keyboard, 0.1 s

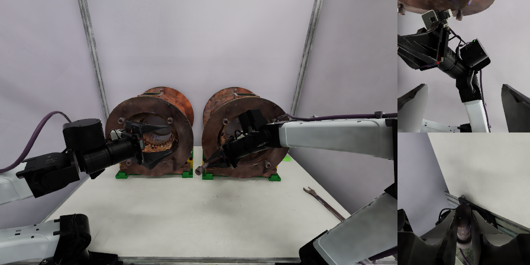R 38 303 482, -69 58 43, 50 82 -29, 13. L -101 198 430, 69 0 72, -7 -100 7, 73. Camera 500, 0 37 93, 100 0 0

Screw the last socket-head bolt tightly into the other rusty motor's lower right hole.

R> d1 f2 w1 k1 x13 L> d13 f9 s5 k1 e1 l1
